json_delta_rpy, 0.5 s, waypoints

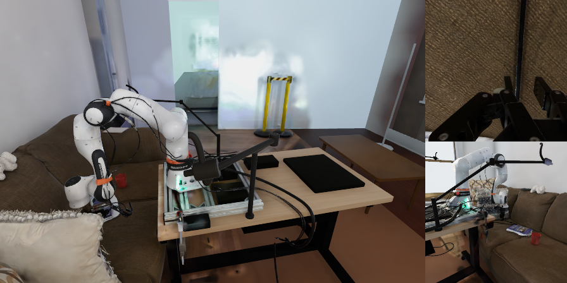R 483 39 60, -1 0 -100, 86 52 -1, 32. Camera 19 1034 989, -17 -90 -40, -98 19 0

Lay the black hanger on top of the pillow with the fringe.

{"arm": {"position": {"x": 5.8, "y": -0.8, "z": -47.8}, "rotation": {"roll": 0.2, "pitch": -0.1, "yaw": -0.1}}}
